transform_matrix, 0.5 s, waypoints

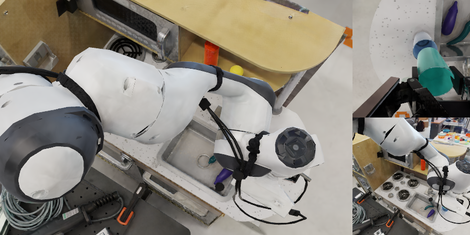R 596 -342 148, 15 1 -99, -1 100 1, 47. Camera 287 -270 1078, 29 19 -94, 56 -83 0
matrix: -0.988 -0.008 0.155 0.596 -0.007 1.000 0.008 -0.342 -0.155 0.007 -0.988 0.148; gripper: 0.047

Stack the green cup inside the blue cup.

matrix: -0.986 -0.044 0.159 0.599 -0.043 0.999 0.006 -0.345 -0.160 -0.001 -0.987 0.135; gripper: 0.007
